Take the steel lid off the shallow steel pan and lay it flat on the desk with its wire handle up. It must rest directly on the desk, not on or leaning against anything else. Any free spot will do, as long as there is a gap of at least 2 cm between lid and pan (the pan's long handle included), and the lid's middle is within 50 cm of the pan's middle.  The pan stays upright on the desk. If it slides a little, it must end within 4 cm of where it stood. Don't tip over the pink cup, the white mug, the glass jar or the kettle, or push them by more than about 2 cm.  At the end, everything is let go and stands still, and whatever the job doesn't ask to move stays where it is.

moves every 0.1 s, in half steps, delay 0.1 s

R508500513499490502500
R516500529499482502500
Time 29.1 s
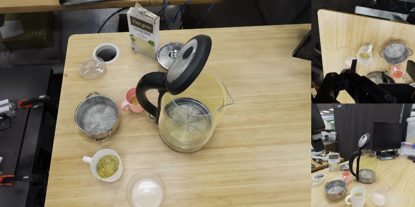C563 R431580280521598496479508598089e298520298

R531500551497470503493
R546502570497462503493
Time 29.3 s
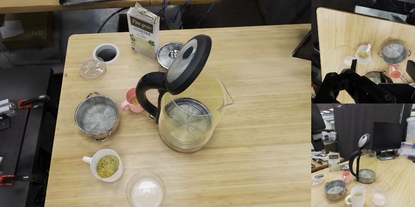C563 R432580282521598497476508597088e298520296

R552500570497464503495
R561498575499464504496
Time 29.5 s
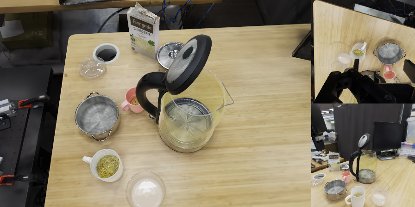C563 R434581287521598497467509594081e299518293

R567496575499466504500
R572496579499464504500
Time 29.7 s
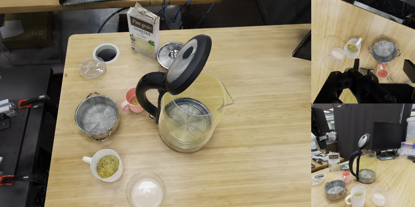C563 R437582292520598499459510591079e303516290

R562496561499472504500
R566500562499472504495
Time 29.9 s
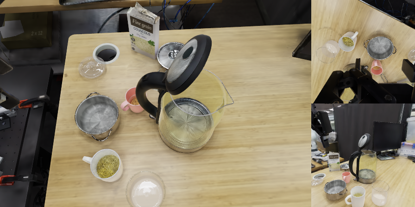C563 R441582298520598500452510587077e307512288

R569500565499470504500
R576502574501468504500
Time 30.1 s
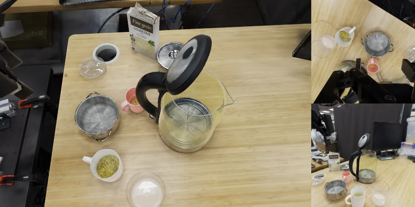C563 R444582302519598500447510584074e312509287

R564500562501474504500
R569502563499474504500
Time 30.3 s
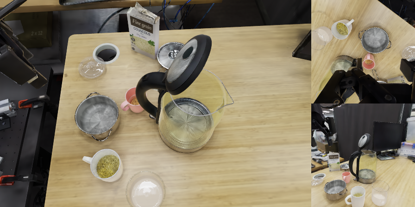C563 R448583307518598501440510580072e317506286

R573504565499470504500
R581504574499466504500
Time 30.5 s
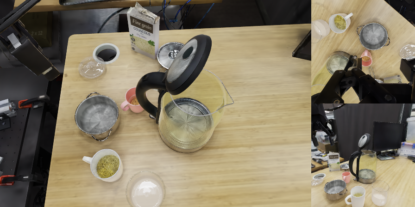C563 R452583311517599502436510576072e323503286

R568504561499474504500
R572506562501474504492
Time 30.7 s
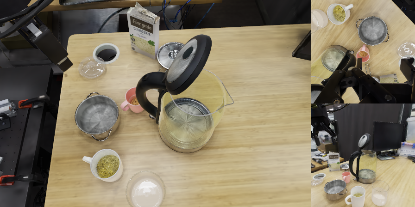C563 R456584315516599502430510571072e329500287

R578508564501470503492
R584510570501466503494
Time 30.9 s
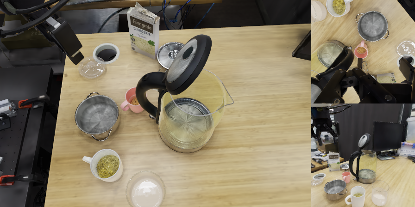C563 R459585319515599502426510566067e335498288

R573508558501474503500
R576512557499474502500
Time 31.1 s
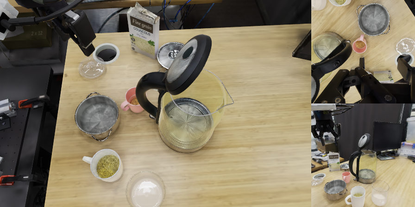C563 R464585324514599503421509560064e340496290

R581514559501472503500
R588516565501468503500
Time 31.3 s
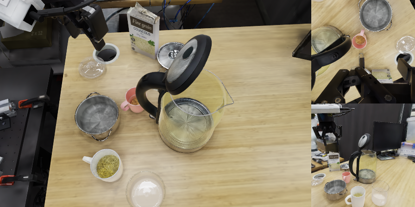C563 R467587328513599503417509555064e346495292

R577512553501474503500
R581516555501472503491
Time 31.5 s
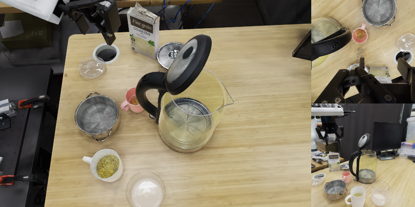C563 R472588332512599504413509549064e352494294

R585518556501470503491
R591522562501468503494
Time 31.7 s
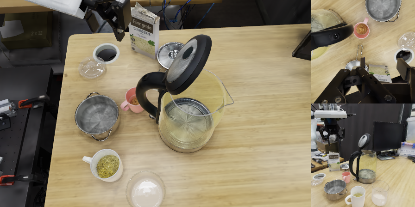C563 R476589335511599504410508544058e358494297

R580518552502474501500
R581522553500472500496
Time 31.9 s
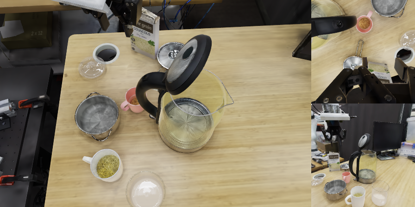C563 R481591339509599504407507537055e364494300

R585526554500470500500
R592528558502468501500
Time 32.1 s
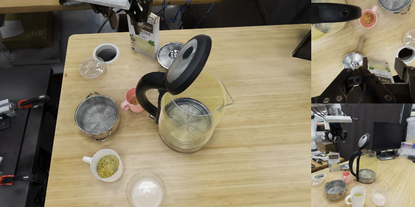C563 R485593343509600504405507531053e369495303

R578522550502474501500
R581528548501474503495
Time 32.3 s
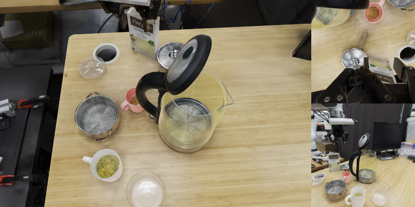C563 R490595346508600505403506524051e375496306

R582532551499470502495
R587538555499468502500
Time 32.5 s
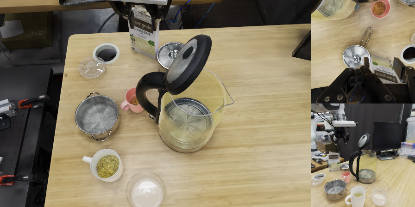C563 R494597349507600505402506518048e380498310

R573530548501474503500
R570538549501472504500
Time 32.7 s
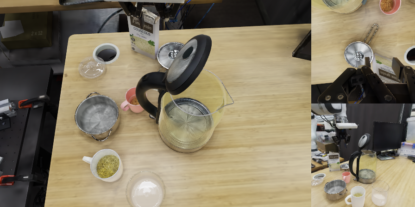C563 R499600352507600504401506511046e385500313

R570544549501470504500
R574550550501466504500
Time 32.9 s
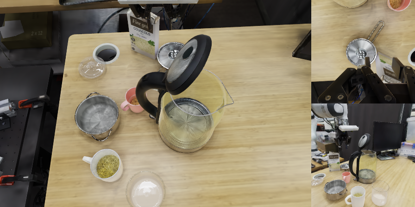C563 R503603355506600504400506504046e390502316

R560542541501474504500
R555552537500474506491
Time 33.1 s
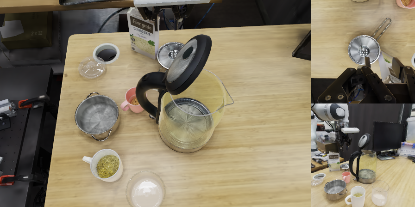C563 R508607358505600504400506497046e395505318

R551558536502470507491
R552568539502468507494
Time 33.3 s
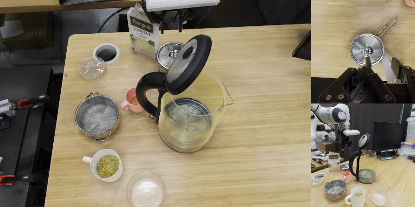C563 R511612360504600503401505490040e400509321

R544554532503474505500
R535558527503474505500
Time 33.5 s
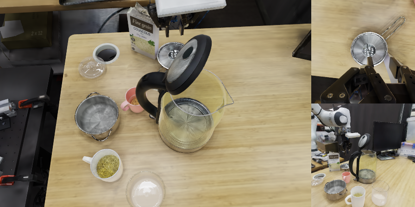C563 R513617362503600503402503483037e404512323

R528556524503474505500
R522554522503474503500
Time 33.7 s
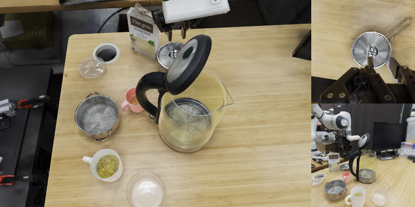C563 R515622363502600502403502477037e407515324

R520548522503476503500
R521540520504480501500
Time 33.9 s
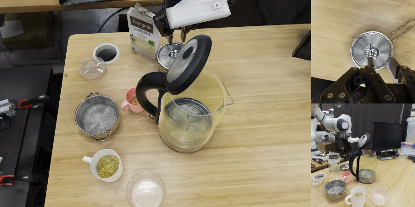C563 R515627364500600502404500471037e410518325

R522530516504482499493
R521524513504484499493
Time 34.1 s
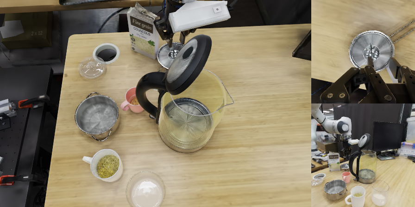C563 R515630365498600501406499467037e411520326

R520518511505486497493
R520516511505488497500
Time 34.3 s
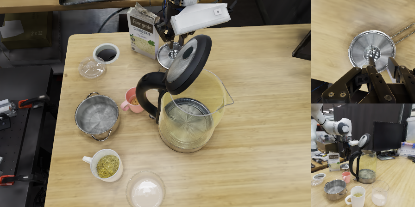C563 R515632365498600501407498464031e412521326

R518516510505488497500
R517516512503488497500
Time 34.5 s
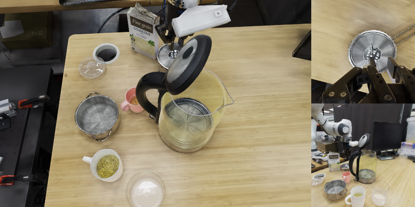C563 R515634366497600502408498462030e413521326

R517514512503488497500
R518510510503492497500
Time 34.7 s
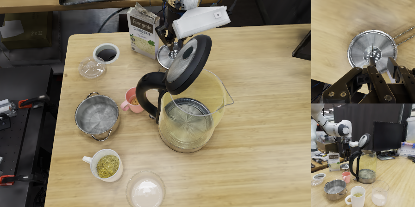C563 R515635366497600502409498460030e414522326

R518504508503494497500
R521500507503496497500
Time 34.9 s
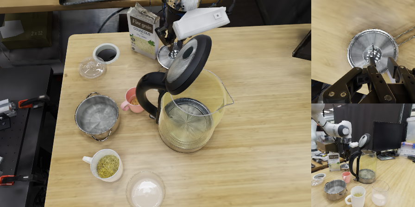C563 R515636366497600502409498459030e414523327

R519498506503496497500
R519496506503496497500
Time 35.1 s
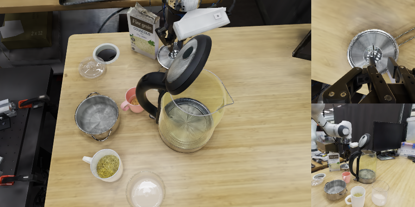C563 R515636366497600502409498458030e414523327

R517496506503496497500
R515498505
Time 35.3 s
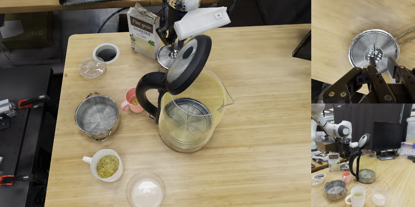C563 R516636367497600502409498458030e414523327

R512500502
R506502502
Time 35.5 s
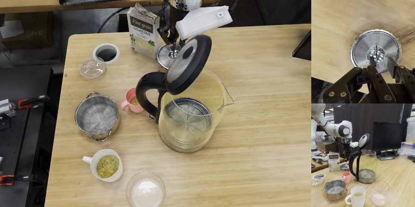C563 R517636367498600503410499457030e415523326

hold
hold
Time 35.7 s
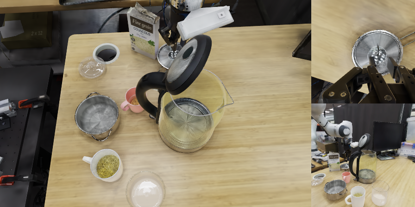C563 R518636367498600503410499457030e415524326

hold
hold
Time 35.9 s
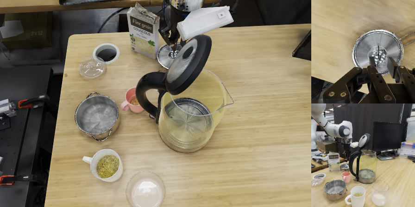C563 R518636367498600503410499457030e415524326

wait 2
R496506505
R492516510
R490532511
R490548509500498500500
